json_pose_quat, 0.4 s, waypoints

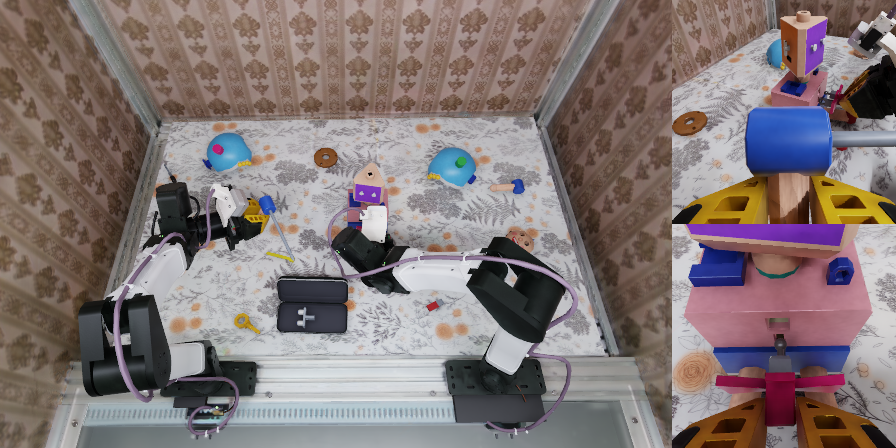R 311 -50 77, 79 0 -61, -1 -100 -1, 13. L 311 186 185, 42 -86 -27, -90 -44 -1, 18. Camera -154 6 958, 49 2 -87, 0 -100 -3
{"right": {"position": [0.311, -0.050, 0.077], "rotation": [0.004, -0.898, 0.008, -0.440], "gripper": 0.013}, "left": {"position": [0.311, 0.186, 0.185], "rotation": [0.317, 0.674, -0.425, 0.514], "gripper": 0.018}}

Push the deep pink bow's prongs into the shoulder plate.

{"right": {"position": [0.312, -0.049, 0.078], "rotation": [0.000, -0.897, 0.009, -0.442], "gripper": 0.000}, "left": {"rotation": [0.317, 0.674, -0.425, 0.515], "gripper": 0.000}}
